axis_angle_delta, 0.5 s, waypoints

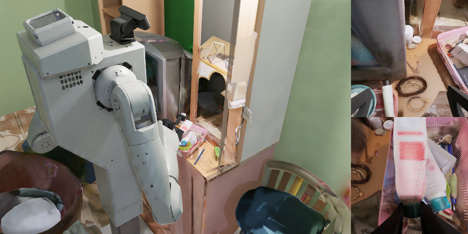R 384 46 107, 59 36 -73, 36 -92 -16, 20. L 360 239 175, 79 -2 -61, -1 -100 1, 89. Camera -426 -1042 1155, 49 67 -56, 81 -59 0

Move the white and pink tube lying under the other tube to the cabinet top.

right position: 4.8 -12.9 -1.9; rotation: -0.48 -0.86 0.14 7.3; gripper: 0.8
left position: -0.1 0.1 -0.2; gripper: 8.9
